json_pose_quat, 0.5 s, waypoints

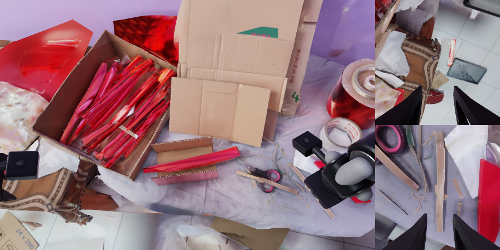R 401 -220 49, 1 0 -100, 55 -84 1, 29. L 336 396 202, 0 0 -100, -97 -24 0, 35. Camera 260 3 664, 42 13 -90, 8 -99 -10
{"right": {"position": [0.401, -0.220, 0.049], "rotation": [0.002, 0.958, 0.287, 0.003], "gripper": 0.029}, "left": {"position": [0.336, 0.396, 0.202], "rotation": [0.000, -0.788, 0.615, -0.001], "gripper": 0.035}}

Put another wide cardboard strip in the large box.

{"right": {"position": [0.400, -0.222, 0.044], "rotation": [0.002, 0.958, 0.286, 0.003], "gripper": 0.031}, "left": {"rotation": [0.000, -0.789, 0.615, 0.000], "gripper": 0.036}}
